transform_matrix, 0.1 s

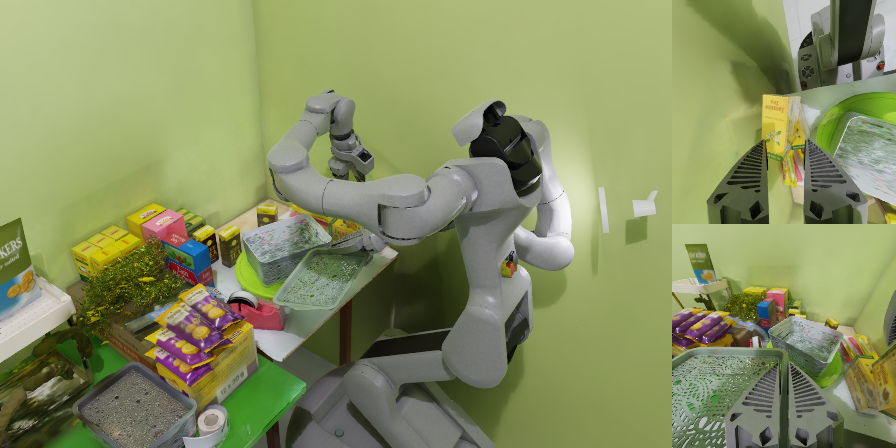R 352 10 237, 80 19 -57, 24 -97 0, 12. L 446 -214 274, 6 -34 -94, 18 93 -32, 66. Camera -368 1018 1163, 48 -67 -56, -81 -58 0
right matrix: 0.552 0.236 0.799 0.352 0.137 -0.972 0.193 0.010 0.822 0.003 -0.569 0.237; gripper: 0.012
left matrix: -0.983 0.176 0.060 0.446 0.145 0.930 -0.338 -0.214 -0.115 -0.323 -0.939 0.274; gripper: 0.066

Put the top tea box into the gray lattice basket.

right matrix: 0.553 0.236 0.799 0.352 0.136 -0.972 0.192 0.010 0.822 0.003 -0.569 0.237; gripper: 0.000
left matrix: -0.969 0.240 0.058 0.437 0.212 0.929 -0.304 -0.228 -0.127 -0.282 -0.951 0.269
